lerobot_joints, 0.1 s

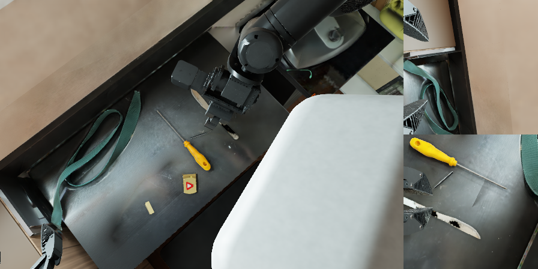R joints 84 -139 -50 -116 -131 21 -44, 338 -130 55, 15 8 -99, 43 -90 -1, 19. L joints 19 10 29 -154 -14 75 -55, 373 350 223, 78 -18 -60, -23 -97 0, 92. Camera 166 58 877, 18 -16 -97, -66 -75 0
{"right_j1.pos": 83.6, "right_j2.pos": -138.6, "right_j3.pos": -49.8, "right_j4.pos": -116.1, "right_j5.pos": -130.7, "right_j6.pos": 20.5, "right_j7.pos": -44.2, "right_grip.pos": 21, "left_j1.pos": 19.4, "left_j2.pos": 9.9, "left_j3.pos": 29.2, "left_j4.pos": -153.7, "left_j5.pos": -14.5, "left_j6.pos": 74.9, "left_j7.pos": -54.7, "left_grip.pos": 100}

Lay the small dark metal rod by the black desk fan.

{"right_j1.pos": 81.9, "right_j2.pos": -141.0, "right_j3.pos": -49.1, "right_j4.pos": -114.9, "right_j5.pos": -125.6, "right_j6.pos": 25.9, "right_j7.pos": -39.4, "right_grip.pos": 20, "left_j1.pos": 19.4, "left_j2.pos": 9.9, "left_j3.pos": 29.2, "left_j4.pos": -153.7, "left_j5.pos": -14.5, "left_j6.pos": 74.9, "left_j7.pos": -54.7, "left_grip.pos": 100}
